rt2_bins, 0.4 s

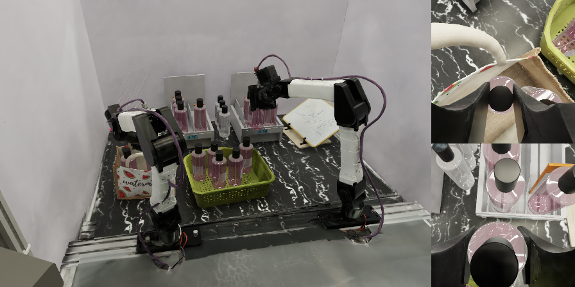R 466 -102 215, 85 4 -52, 5 -100 1, 51. L 312 343 155, 64 -52 -57, -63 -78 0, 27. Camera -653 264 776, 83 -14 -54, -16 -99 0

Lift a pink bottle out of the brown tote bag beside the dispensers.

0 128 128 128 128 128 128 229 128 128 128 128 128 128 255
